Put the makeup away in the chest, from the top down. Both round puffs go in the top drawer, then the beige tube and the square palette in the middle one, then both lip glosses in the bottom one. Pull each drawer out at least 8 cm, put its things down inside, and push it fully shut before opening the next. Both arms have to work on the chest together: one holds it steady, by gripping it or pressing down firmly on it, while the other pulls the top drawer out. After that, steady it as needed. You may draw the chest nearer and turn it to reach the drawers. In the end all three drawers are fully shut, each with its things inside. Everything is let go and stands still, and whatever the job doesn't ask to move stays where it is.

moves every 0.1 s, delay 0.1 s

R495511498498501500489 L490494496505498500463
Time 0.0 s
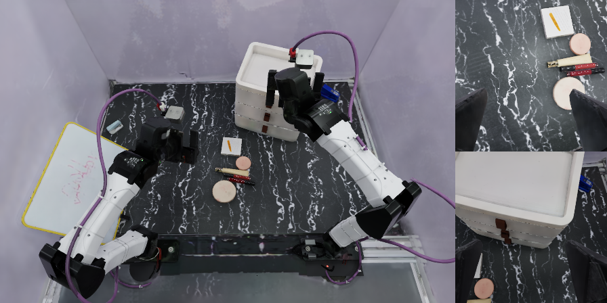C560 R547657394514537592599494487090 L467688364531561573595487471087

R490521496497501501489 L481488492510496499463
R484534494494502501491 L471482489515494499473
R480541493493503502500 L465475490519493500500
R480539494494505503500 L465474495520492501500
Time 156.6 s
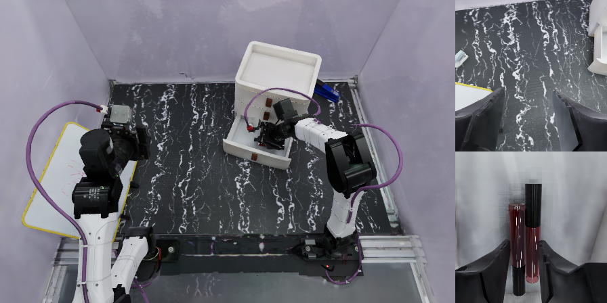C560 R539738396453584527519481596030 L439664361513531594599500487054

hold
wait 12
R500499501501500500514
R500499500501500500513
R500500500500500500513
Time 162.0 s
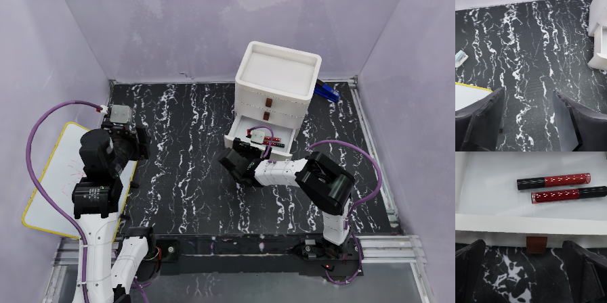C560 R526729390530535589595502468084 L439664361513531594599500487054

R523506534503501493500
R521508529502501493500
R523508531501501494500
R519507530501501495500
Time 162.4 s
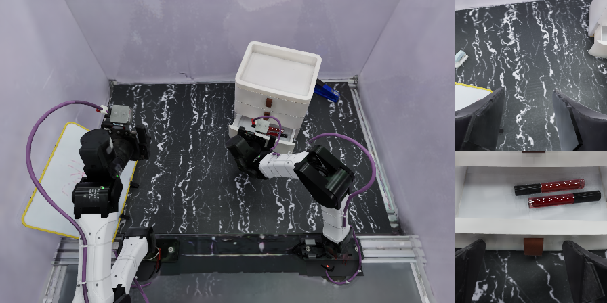C560 R531730399531532589594499467084 L439664361513531594599500487054

R516505530502500496500
R512504522502501497500
R509500520502500498500
R506498518
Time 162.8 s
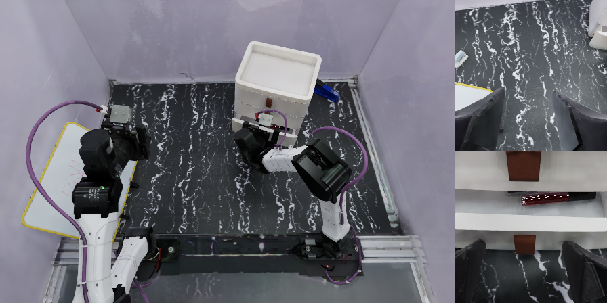C560 R534731405532532589594497467084 L439664361513531594599500487054

R506498519
R508500518502502499500
R507501515502502498500
R507501512502502498500
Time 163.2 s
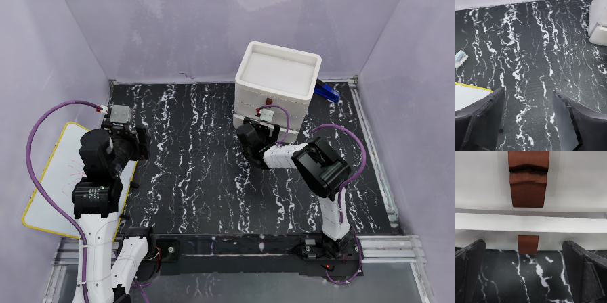C560 R535731410531531590595498468084 L439664361513531594599500487054

R507501511
R507501511
R507501511
R506501509
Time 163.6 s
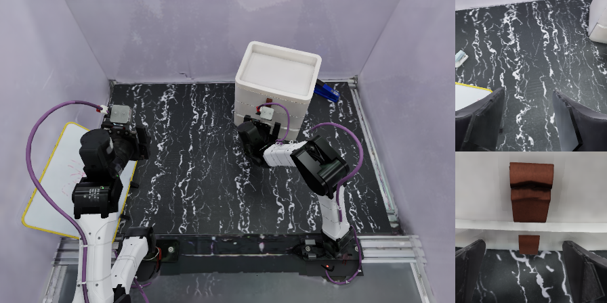C560 R536731413531530590595497468084 L439664361513531594599500487054

R505501506
R505501504
R505501503
R505501503
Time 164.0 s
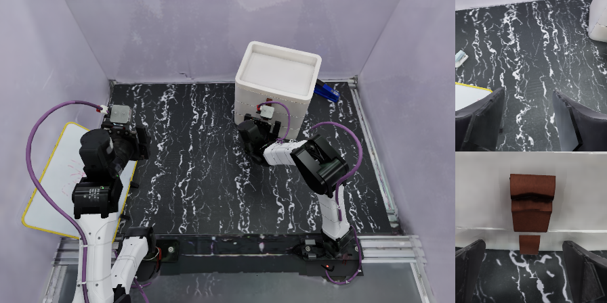C560 R536731414531530590595497468084 L439664361513531594599500487054

R505502502
R504501501
R504500501
R504499501
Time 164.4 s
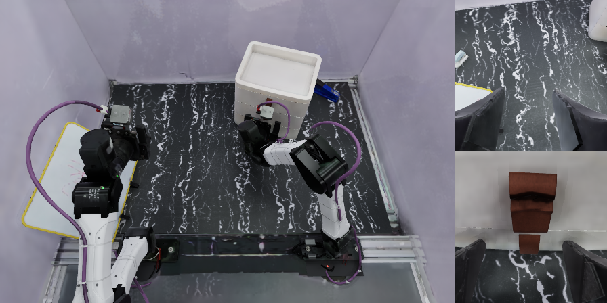C560 R536731414531530590595497468084 L439664361513531594599500487054

R504499501
R504499501
R502499496
R500499491
R497498483
R494497475
R490493462
R486488452
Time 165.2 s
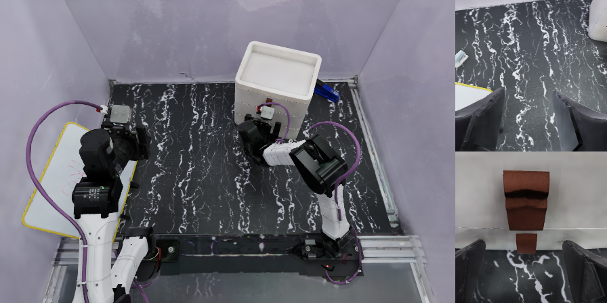C560 R536732412534529590594496466084 L439664361513531594599500487054

R485473449
R488459453499500501500
R496448460
R501443466497502500500
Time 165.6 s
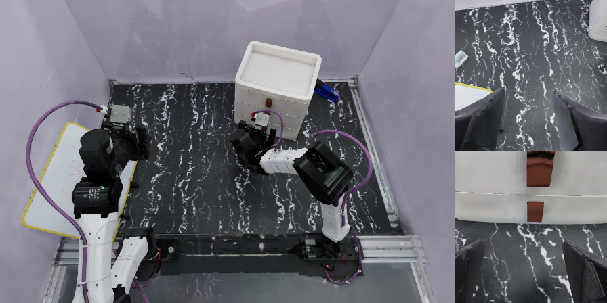C560 R530722400531529591595498468084 L439664361513531594599500487054

R502437474496502499500
R502433480496501499500
R505433482496500498500
R508436482495500496500
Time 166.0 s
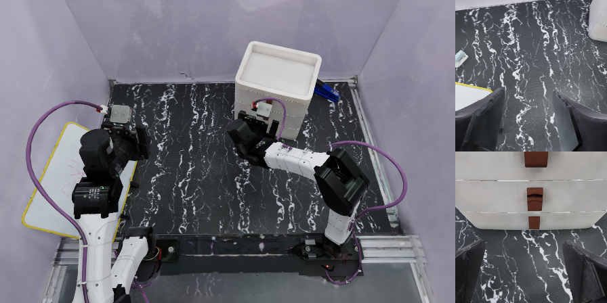C560 R529700399532529590594501466084 L439664361513531594599500487054

R508458482495499496500
R507477483495499496500
R508496482495499496500
R506500485496499496500
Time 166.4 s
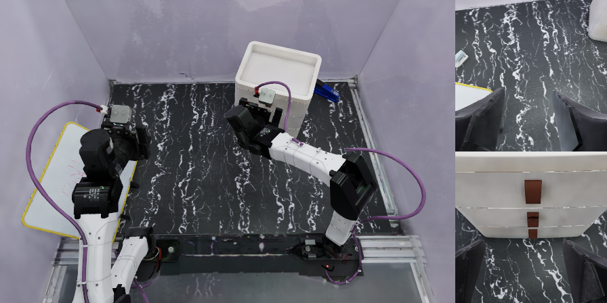C560 R530692398533531589594498466084 L439664361513531594599500487054

R503498487497499498500
R502497488
R502496489
R500495491
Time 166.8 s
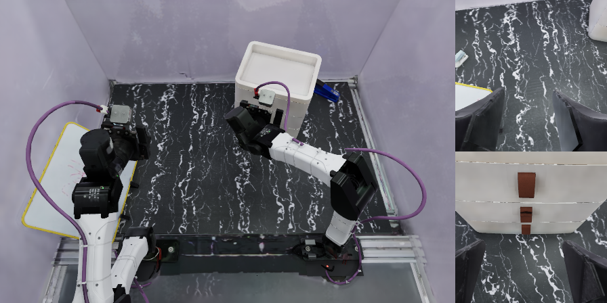C560 R531692395533532589594496466084 L439664361513531594599500487054

R500496494
R500500498
R500504500
R500505501
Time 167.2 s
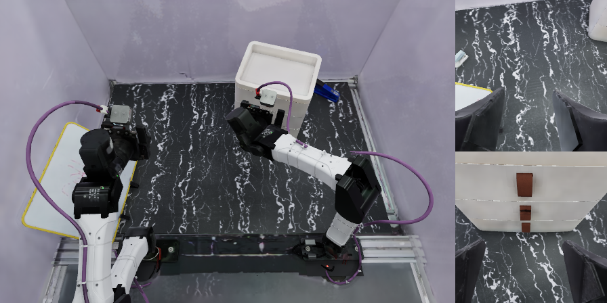C560 R531690394533532589594497467084 L439664361513531594599500487054

R500505501
R500505501
R500505501
R500505501
R500504501
R500504501
R500504501
R499504501
R499503501
R499502501
R499502501
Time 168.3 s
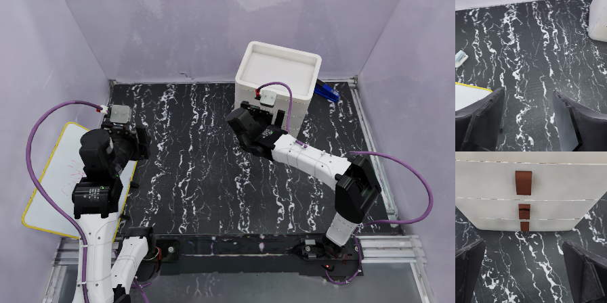C560 R531691394533532589594497467084 L439664361513531594599500487054

hold
hold
hold
hold
hold
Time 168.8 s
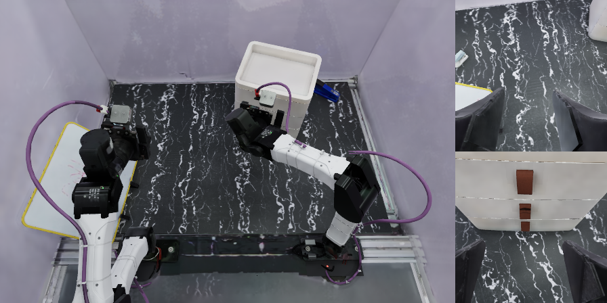C560 R531691394533532589594497467084 L439664361513531594599500487054

hold
hold
hold
hold
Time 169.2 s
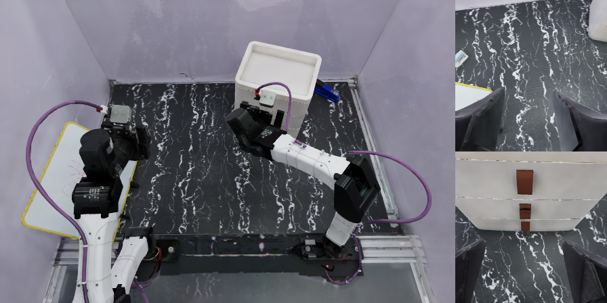C560 R531691394533532589594497467084 L439664361513531594599500487054

hold
hold
hold
hold
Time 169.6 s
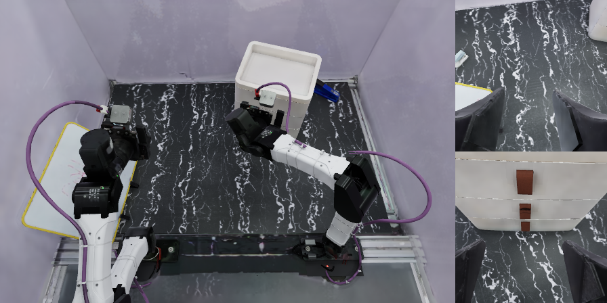C560 R531691394533532589594497467084 L439664361513531594599500487054

hold
hold
hold
hold
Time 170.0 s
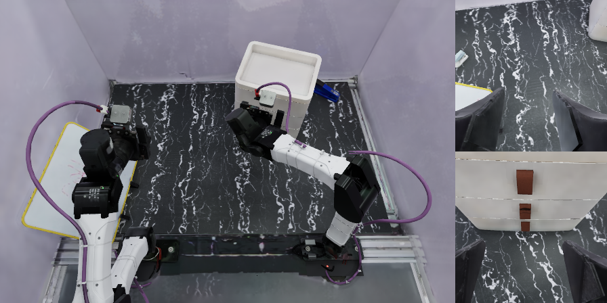C560 R531691394533532589594497467084 L439664361513531594599500487054

done
